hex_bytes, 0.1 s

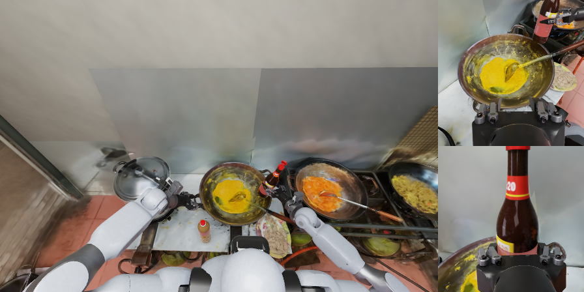R 263 979 621, -39 30 87, 92 22 33, 70. L -124 902 469, 49 78 39, 65 -3 -76, 55. Camera 1382, -2 73 69, 100 2 0

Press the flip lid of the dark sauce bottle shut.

7CD74A7F78667EE7B5ADC7D280C8087FE7D67EC60E
